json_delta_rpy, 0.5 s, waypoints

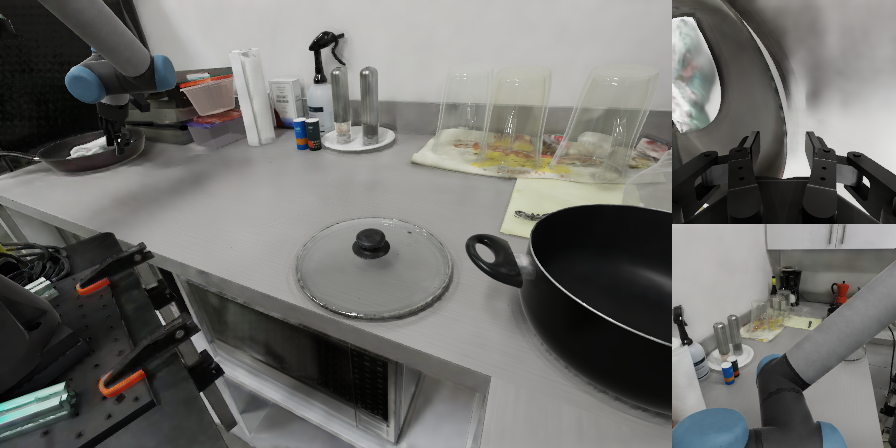R 524 603 68, -8 47 -88, -12 -88 -46, 42. Camera 0 -468 350, 72 44 -54, 47 -88 -9

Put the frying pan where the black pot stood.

{"arm": {"position": {"x": -2.8, "y": 15.4, "z": -28.6}, "grip": 0.44}}
